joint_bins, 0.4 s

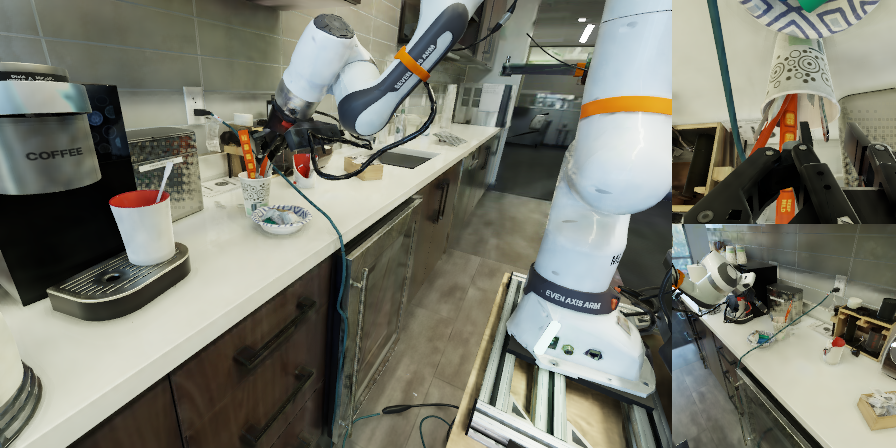R joints 3 3 2 -129 -56 166 65, 651 80 176, 63 -13 -77, 17 99 -3, 31. Camera 80 646 351, 49 -78 -40, -83 -55 5

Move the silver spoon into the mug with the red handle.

129 139 125 136 118 131 137 86
